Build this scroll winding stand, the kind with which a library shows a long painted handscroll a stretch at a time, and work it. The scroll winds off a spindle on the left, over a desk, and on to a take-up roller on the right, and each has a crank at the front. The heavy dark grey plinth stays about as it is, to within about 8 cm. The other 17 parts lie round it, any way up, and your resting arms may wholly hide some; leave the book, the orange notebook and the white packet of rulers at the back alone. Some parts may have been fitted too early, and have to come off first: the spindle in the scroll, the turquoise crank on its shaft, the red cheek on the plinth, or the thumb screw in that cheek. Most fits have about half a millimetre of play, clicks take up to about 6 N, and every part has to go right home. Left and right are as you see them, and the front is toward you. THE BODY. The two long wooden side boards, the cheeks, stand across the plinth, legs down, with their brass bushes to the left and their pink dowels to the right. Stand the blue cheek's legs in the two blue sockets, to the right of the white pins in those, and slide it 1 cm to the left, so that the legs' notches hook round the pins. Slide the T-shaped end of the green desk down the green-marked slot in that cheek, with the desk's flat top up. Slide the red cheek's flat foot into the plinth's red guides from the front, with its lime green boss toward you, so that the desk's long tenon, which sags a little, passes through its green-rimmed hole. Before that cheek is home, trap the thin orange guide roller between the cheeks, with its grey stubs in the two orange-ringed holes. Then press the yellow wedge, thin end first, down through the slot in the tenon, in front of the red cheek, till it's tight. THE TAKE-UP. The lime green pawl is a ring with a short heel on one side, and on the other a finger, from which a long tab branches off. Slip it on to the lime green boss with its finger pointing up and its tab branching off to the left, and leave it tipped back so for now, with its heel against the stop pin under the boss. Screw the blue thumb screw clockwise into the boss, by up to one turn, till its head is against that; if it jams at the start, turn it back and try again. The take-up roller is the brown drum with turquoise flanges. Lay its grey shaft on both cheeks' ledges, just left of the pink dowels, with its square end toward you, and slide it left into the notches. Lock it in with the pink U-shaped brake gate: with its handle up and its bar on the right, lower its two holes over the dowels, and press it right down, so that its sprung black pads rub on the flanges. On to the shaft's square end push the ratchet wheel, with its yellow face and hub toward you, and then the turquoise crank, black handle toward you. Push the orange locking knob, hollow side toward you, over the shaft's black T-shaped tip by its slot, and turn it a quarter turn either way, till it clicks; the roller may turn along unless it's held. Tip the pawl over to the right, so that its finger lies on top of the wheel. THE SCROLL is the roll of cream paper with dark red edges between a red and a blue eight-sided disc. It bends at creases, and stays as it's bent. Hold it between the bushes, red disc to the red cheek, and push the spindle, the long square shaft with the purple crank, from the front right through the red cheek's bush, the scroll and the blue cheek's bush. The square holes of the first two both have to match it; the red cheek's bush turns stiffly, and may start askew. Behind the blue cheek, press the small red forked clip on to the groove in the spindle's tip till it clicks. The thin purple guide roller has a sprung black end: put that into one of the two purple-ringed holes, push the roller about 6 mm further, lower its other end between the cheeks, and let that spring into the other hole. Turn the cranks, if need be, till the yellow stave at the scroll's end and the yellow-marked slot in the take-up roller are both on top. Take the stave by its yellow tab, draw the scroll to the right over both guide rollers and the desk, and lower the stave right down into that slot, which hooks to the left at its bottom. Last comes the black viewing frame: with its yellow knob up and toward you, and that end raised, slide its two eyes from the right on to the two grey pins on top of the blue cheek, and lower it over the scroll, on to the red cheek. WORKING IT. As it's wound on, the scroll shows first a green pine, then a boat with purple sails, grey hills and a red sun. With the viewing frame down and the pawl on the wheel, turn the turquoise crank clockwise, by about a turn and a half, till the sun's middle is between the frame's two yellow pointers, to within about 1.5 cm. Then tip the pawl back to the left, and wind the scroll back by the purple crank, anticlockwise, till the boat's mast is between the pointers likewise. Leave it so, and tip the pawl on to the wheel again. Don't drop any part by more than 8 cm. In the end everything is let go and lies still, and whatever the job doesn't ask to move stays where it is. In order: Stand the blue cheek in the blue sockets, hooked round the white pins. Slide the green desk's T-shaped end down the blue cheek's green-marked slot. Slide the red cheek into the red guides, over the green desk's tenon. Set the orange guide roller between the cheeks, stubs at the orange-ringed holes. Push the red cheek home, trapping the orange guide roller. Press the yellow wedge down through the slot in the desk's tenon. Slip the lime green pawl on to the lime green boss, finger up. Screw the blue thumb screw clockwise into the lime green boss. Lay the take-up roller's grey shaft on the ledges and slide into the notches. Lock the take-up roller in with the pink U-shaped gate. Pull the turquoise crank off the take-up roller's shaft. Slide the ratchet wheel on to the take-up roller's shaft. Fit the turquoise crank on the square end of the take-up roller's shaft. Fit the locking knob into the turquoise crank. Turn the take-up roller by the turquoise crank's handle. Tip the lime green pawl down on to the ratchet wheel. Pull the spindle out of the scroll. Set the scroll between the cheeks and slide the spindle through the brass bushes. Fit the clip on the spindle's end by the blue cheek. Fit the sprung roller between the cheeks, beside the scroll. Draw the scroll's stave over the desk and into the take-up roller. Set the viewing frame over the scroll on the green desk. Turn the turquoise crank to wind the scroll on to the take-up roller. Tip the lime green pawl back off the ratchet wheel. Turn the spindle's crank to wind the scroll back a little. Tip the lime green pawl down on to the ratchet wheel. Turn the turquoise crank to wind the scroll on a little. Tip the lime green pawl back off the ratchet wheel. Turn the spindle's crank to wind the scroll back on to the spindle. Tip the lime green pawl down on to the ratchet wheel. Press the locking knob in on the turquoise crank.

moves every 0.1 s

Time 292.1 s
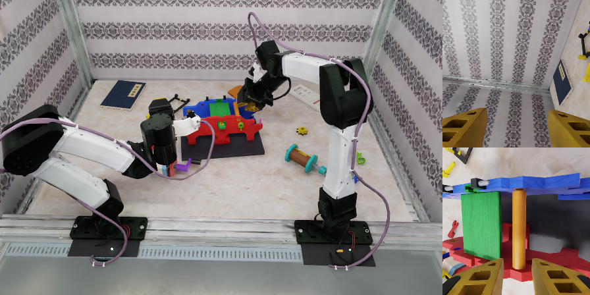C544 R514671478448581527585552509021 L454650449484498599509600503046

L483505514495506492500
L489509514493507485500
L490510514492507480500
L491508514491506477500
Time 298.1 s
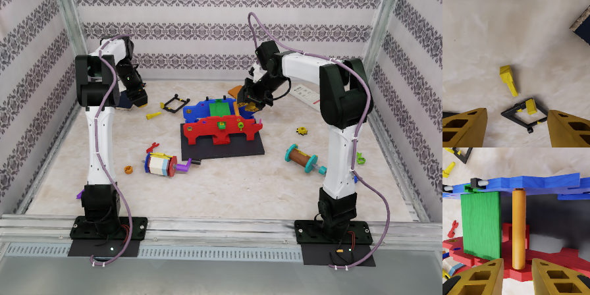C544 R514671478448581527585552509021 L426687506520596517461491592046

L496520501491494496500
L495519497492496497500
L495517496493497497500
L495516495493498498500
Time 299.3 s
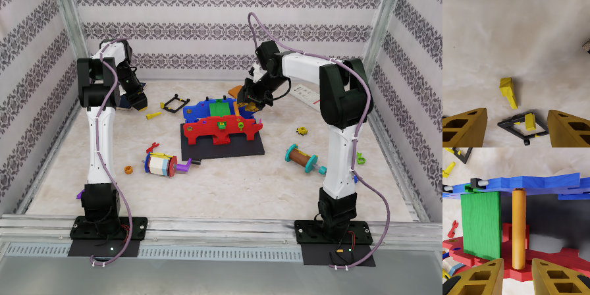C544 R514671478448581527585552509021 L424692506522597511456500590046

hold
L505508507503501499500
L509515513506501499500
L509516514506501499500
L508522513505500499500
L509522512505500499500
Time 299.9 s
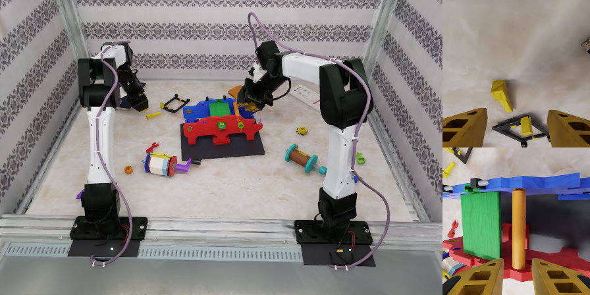C544 R514671478448581527585552509021 L425695508523596514457497590046

L509523510504500499500
L508520508
L507516505501499500500
L506514501
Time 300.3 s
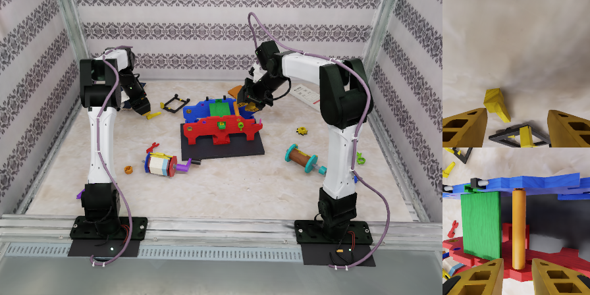C544 R514671478448581527585552509021 L426699509524596515457497590046

L505514498499500500500
L504514496498500500500
L504513496498500501500
L504513495
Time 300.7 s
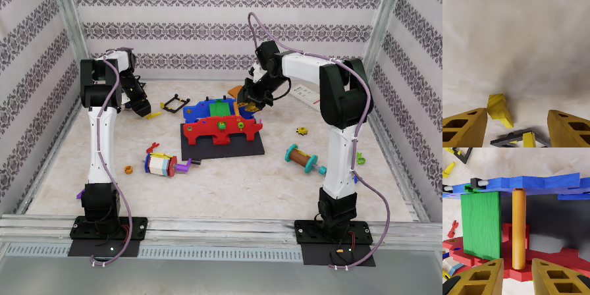C544 R514671478448581527585552509021 L426700508524596514457498590046

L504512495
L504512495
L503512495
L503512495
L504512495
L504512495
L503512495
L504512495
L503512495
L503512495
L504512495
L504512495
L504512495
L504512495
L504512495
L503512495
L504512495
L504512495
L504512495
L503512495
L503512495
L504512495
L504512495
L504512495498500501460
L503512495498500501460
L502512497499500502474
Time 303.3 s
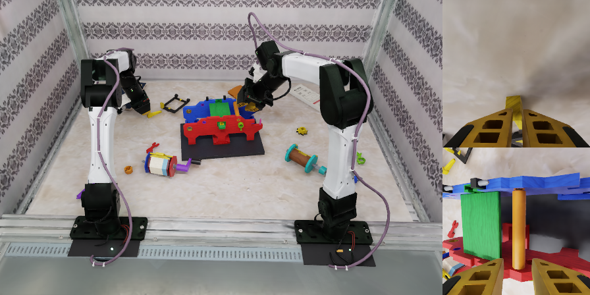C544 R514671478448581527585552509021 L428700507526596512457500591002

L500511499499500502495
L500512498
L500511499
L500511499
L500511499
L500511499
L500511499
L500511499
L500511499
L500511499
L500511499
L500511499
L500511499499500502540
L500511499499500502540
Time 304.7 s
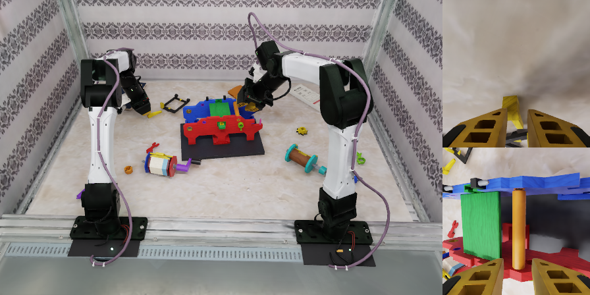C544 R514671478448581527585552509021 L428701508525596513457499591026

L500511498499500502534
L500509499499500502509
L499502502501500502505
L498496505
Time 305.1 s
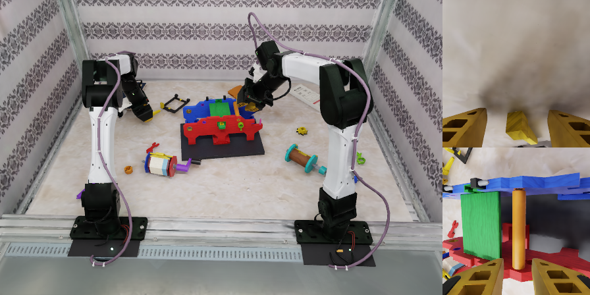C544 R514671478448581527585552509021 L428704506525596510458502591047

L499496505
L499496505
L496484503
L492472502
L490461500
L488450498
L491457496
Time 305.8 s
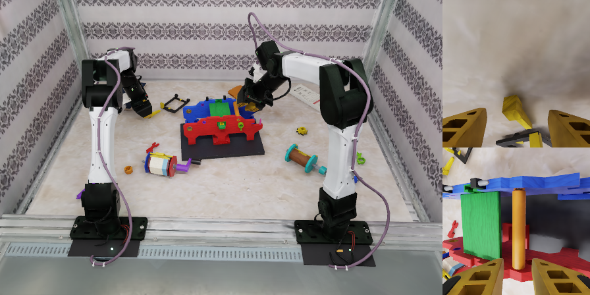C544 R514671478448581527585552509021 L427699507524597511458501591047

L491465494
L491473493
L491475495
L491474497
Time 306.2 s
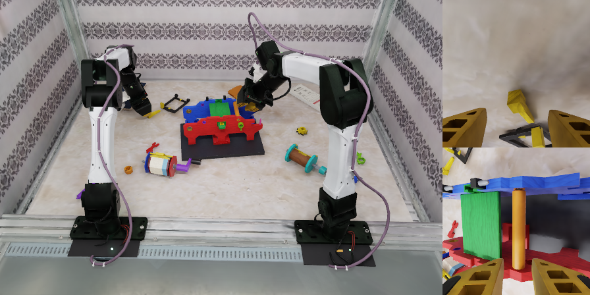C544 R514671478448581527585552509021 L427698506524597508458503591047

L492474498503500500500
L493475500504500500500
L496477502504500500500
L499484502503500500500
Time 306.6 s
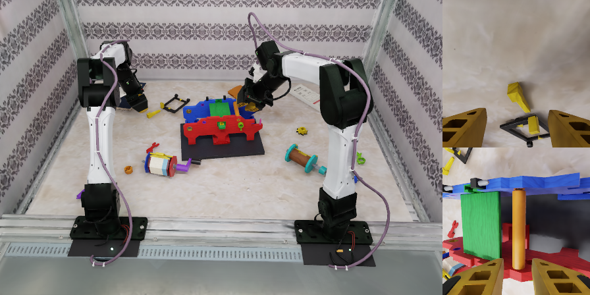C544 R514671478448581527585552509021 L425692506524597511457500591047

L501495501
L501503499
L501506499
L501505499
L501505499
L501505499
L501505499
L501505499
L501505499
L501505499
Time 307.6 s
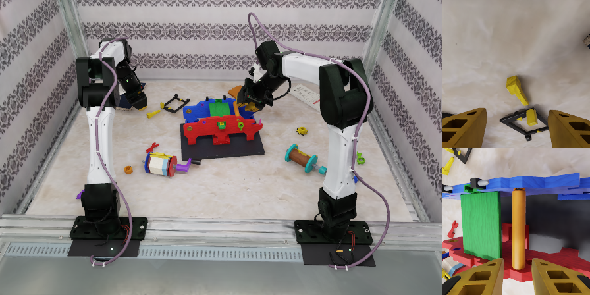C544 R514671478448581527585552509021 L425690506524596512458499591047

L501504500
L501504500
L501503501
L501503501
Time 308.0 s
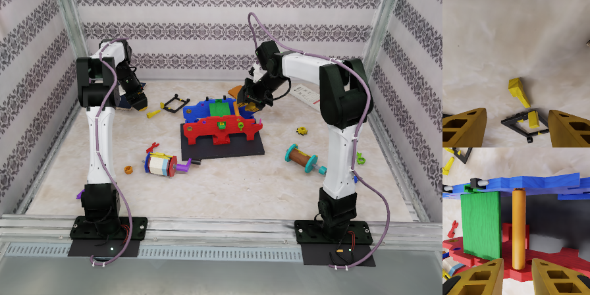C544 R514671478448581527585552509021 L425691505524597511458500591047

L501502502
L500502502
L499504514504500500522
L498505523506499501522
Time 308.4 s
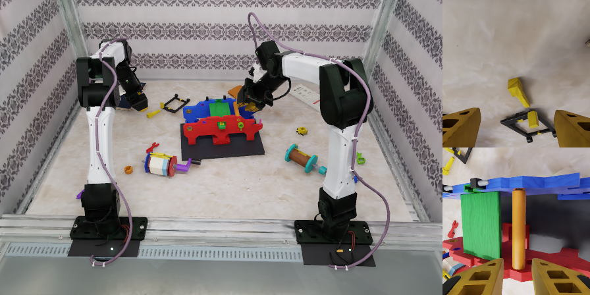C544 R514671478448581527585552509021 L425691506524596512458499591063

L497506530507499501512
L497507531508499501500
L497505523506499501500
L499506510502499500500
